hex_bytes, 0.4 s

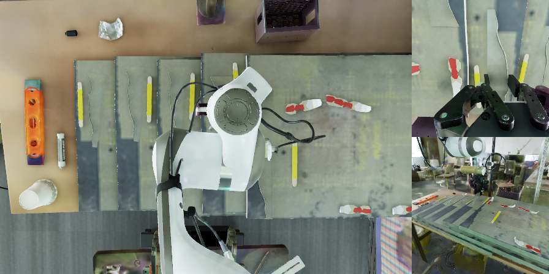R 54 889 12, 1 100 2, -100 1 -1, 38. Camera 1046, 1 100 -6, 100 -1 0

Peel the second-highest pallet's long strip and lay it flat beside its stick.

7497FC9548027F57F8FFE
